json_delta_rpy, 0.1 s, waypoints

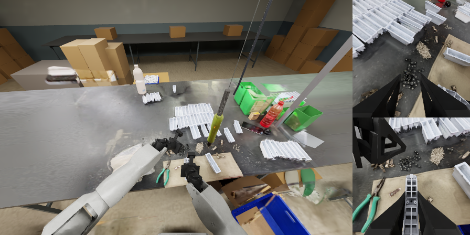R 473 -8 76, 71 6 -70, -1 -100 -9, 24. L 607 31 89, 44 -60 -66, -73 -67 12, 42. Base. Camera 156 61 804, 71 0 -70, 0 -100 0

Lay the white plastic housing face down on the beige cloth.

{"right": {"position": {"x": -0.6, "y": 2.5, "z": -12.4}, "rotation": {"roll": -2.9, "pitch": 0.3, "yaw": 0.4}, "grip": 0.00}, "left": {"position": {"x": 14.8, "y": -9.8, "z": -6.2}, "rotation": {"roll": 3.0, "pitch": -1.5, "yaw": -1.6}, "grip": 0.48}, "base": {"forward": -0.9, "left": -0.7, "turn_left": -0.1}}
